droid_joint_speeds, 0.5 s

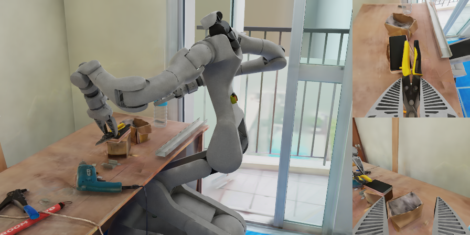R joints -148 -30 39 -145 38 -4 24, 203 -234 192, 81 48 -34, 52 -86 0, 119. L joints 26 78 45 -126 -24 35 -75, 253 161 159, -5 -47 -88, -99 11 0, 41. Base. Camera -544 1681 845, 29 -89 -34, -95 -31 0

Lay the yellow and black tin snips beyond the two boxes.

[0.00, 0.00, 0.00, 0.00, 0.00, 0.00, 0.00, 0.00, -0.25, -0.52, 0.23, 0.21, 0.30, 0.32, -0.11, 0.74, 0.000, 0.000, 0.000]
